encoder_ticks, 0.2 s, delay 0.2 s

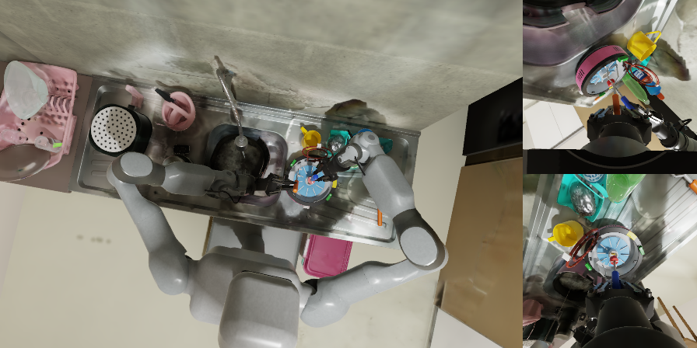R joints 66 49 -118 91 -129 -17 69, 398 -180 191, -31 33 -89, -78 -62 4, 20. L joints -35 -51 109 -116 149 15 17, 356 -108 174, 19 -93 -33, 81 -3 58, 19. Camera 263 3 1490, 8 2 -100, 20 -98 0
2801,2606,700,3079,580,1852,2835,20,1651,1464,3283,727,3747,2216,2242,19

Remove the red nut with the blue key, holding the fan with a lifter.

2828,2539,679,3060,647,1894,2863,0,1625,1432,3245,715,3540,2197,2153,0
